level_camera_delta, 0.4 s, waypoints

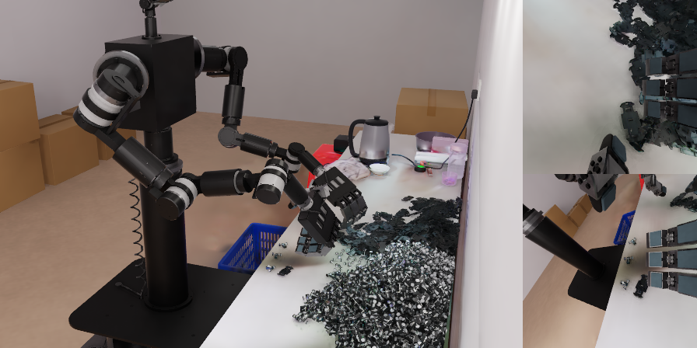R 109 724 1589, -73 30 61, -21 -95 22, 77, tips -110 -54 138, -131 -139 137, -108 -161 136, -83 -180 129. L 264 862 1879, 4 88 47, 96 11 -27, 59, tips -112 59 135, -119 126 136, -94 145 136, -72 165 128. Camera 907, 0 34 94, 100 0 0

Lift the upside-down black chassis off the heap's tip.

R504480508522510523499t500499500m500500500r499499500 L504496499499500499499t500500500r500500500
